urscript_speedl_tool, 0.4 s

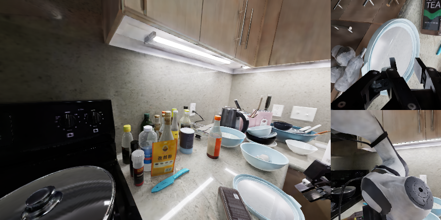R 444 304 260, -68 72 14, -70 -69 17, 32. Camera 393, 1 21 98, 100 -3 0

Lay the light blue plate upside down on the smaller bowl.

speedl(in_tool([-0.034, -0.087, -0.033, -0.62, 0.12, -0.08]), a=5)
rq_move(159)
